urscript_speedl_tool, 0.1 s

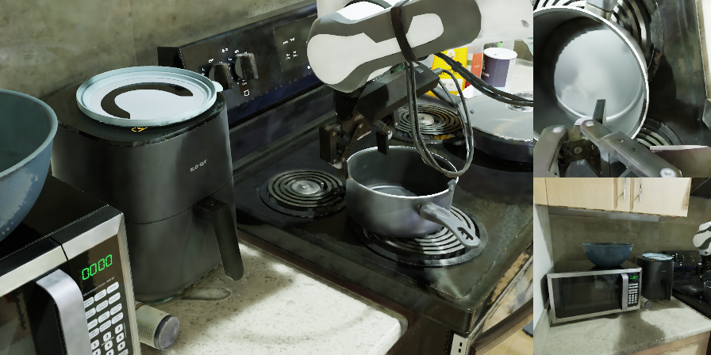R 159 501 949, 17 98 12, -79 20 -57, 87. Camera 648, 0 48 88, 100 0 0

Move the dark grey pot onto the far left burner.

speedl(in_tool([0.000, 0.000, 0.000, 0.00, 0.00, 0.00]), a=5)
rq_move(0)
